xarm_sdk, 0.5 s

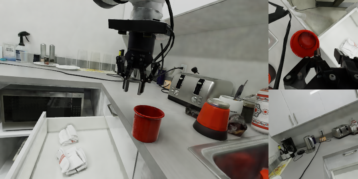R 497 -271 130, -9 -1 -100, -5 100 0, 40. Camera 128 -400 222, 92 31 -23, 35 -92 16
arm.set_servo_cartesian([497.3, -271.1, 129.8, -179.7, -5.1, -177.4])
arm.set_gripper_position(387)

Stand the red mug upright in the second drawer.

arm.set_servo_cartesian([488.1, -290.4, 131.9, -182.3, -4.3, -174.9])
arm.set_gripper_position(390)
